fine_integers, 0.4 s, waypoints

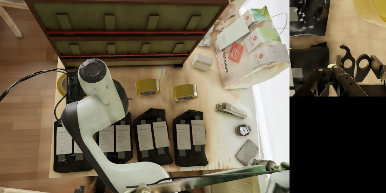R 669 -8 64, 5 2 -100, 98 21 5, 53. Camera 469 -108 899, 28 -9 -96, 14 -98 13
66931,-761,6417,19635,24228,691,5326

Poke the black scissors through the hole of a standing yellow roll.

67061,-1070,7780,19697,23628,872,2933
